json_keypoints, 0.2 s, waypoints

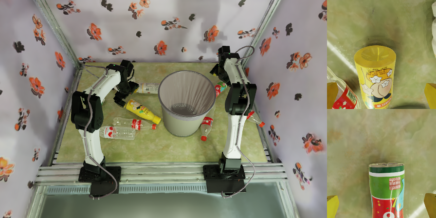R 521 -368 102, 27 -24 -93, -72 -69 -3, 93. L 388 178 109, 9 -7 -99, 84 -53 11, 93. Camera -180 -1 942, 51 -1 -86, -2 -100 0
{"right": {"points": [488.9, -339.1, 213.5, 561.8, -329.1, 103.1, 479.9, -407.2, 100.0]}, "left": {"points": [377.4, 186.4, 228.0, 435.3, 147.9, 115.0, 340.3, 208.3, 102.5]}}

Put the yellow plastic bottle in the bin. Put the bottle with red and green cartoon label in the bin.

{"right": {"points": [487.9, -336.2, 208.5, 554.6, -326.3, 94.3, 472.1, -403.8, 95.4]}, "left": {"points": [377.6, 177.7, 225.3, 423.2, 141.8, 106.0, 324.5, 197.3, 105.3]}}
